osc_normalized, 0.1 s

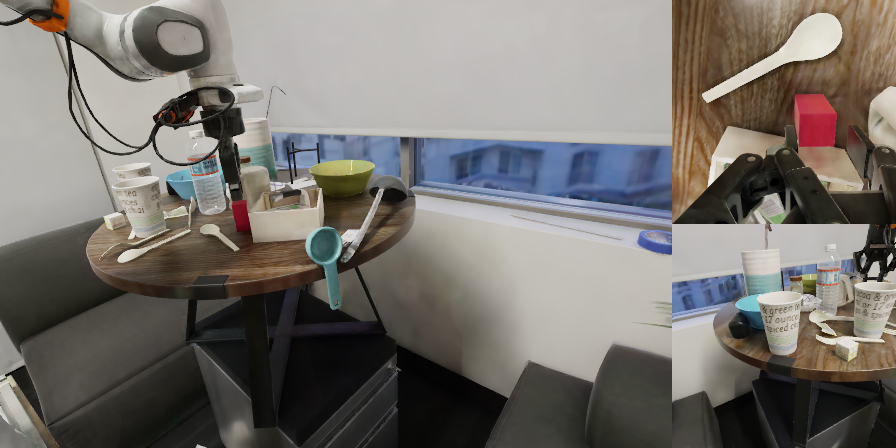R 491 -37 82, 1 1 -100, 65 76 1, 42. Camera 82 -606 271, 73 57 -38, 59 -81 -7

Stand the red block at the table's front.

[0.000, 0.000, 0.000, 0.000, 0.000, 0.000, 0.05]
